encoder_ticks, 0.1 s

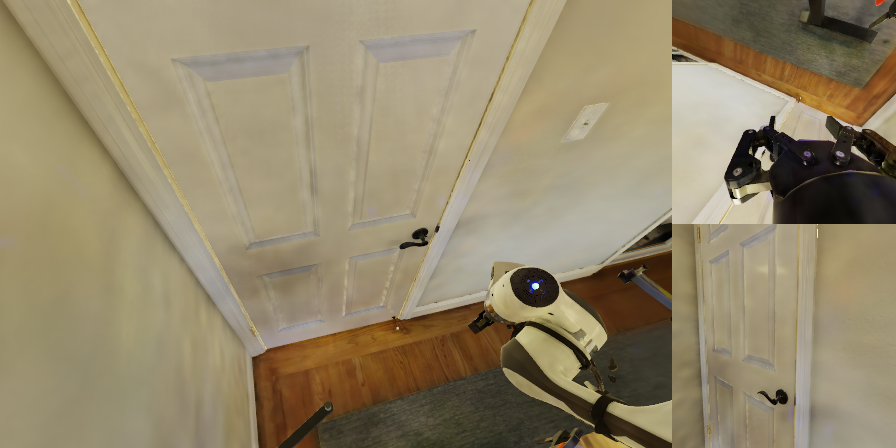R joints -2 -20 12 -148 -21 136 6, 448 25 302, 19 -28 -94, -27 90 -33, 88. Camera 235 507 1101, 60 -16 -79, -26 -97 0
2026,1823,2189,360,1813,3590,2119,88

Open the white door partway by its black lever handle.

1987,1910,2249,405,1651,3630,2221,88
